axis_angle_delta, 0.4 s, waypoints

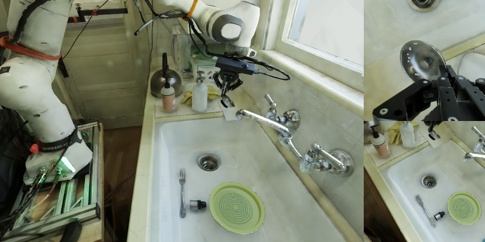R 652 34 120, -14 9 -99, -80 58 17, 6. Camera 245 -604 509, 25 77 -58, 94 -34 -5

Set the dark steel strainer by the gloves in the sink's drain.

position: -6.2 -3.9 -0.5; rotation: 0.01 -0.48 0.87 21.7; gripper: 0.0
